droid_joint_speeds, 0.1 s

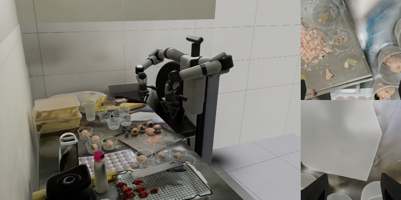R joints -26 79 -35 -135 -35 -46 -75, 302 -192 150, -3 1 -100, 5 100 0, 50. L joints -22 105 -15 -133 -30 -62 -52, 308 289 231, 0 0 -100, 0 100 0, 89. Camera 941 1622 858, -34 -88 -34, -93 36 0

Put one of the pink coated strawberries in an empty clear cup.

[-0.06, -0.11, -0.03, 0.11, -0.09, -0.03, 0.12, 0.42, 0.00, 0.03, -0.03, -0.01, -0.03, 0.00, 0.06, 0.01]
